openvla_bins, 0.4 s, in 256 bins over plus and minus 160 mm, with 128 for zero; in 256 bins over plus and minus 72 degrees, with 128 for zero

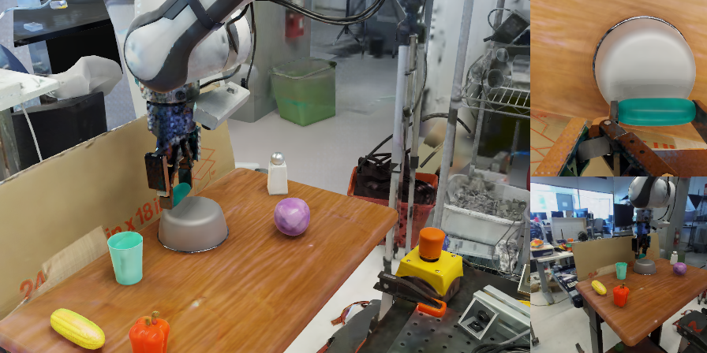R -143 30 1044, 0 90 43, -30 41 -86, 68. Camera 559, 0 -90 -44

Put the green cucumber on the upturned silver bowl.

128 128 128 128 128 128 80
